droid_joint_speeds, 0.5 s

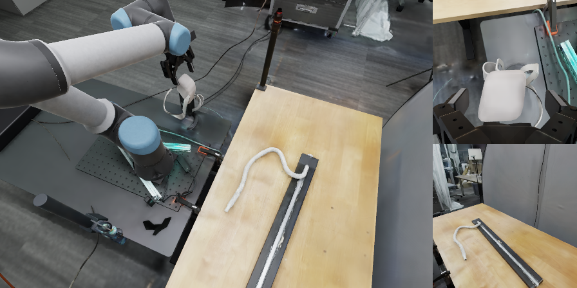R joints -100 -113 132 -106 -109 90, -2 297 220, 31 -10 -94, -17 -98 5, 85. Camera 379 -268 845, -20 47 -86, 91 40 0

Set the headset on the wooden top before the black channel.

[0.18, 0.25, 0.01, 0.00, -0.26, 0.50, 0.00]
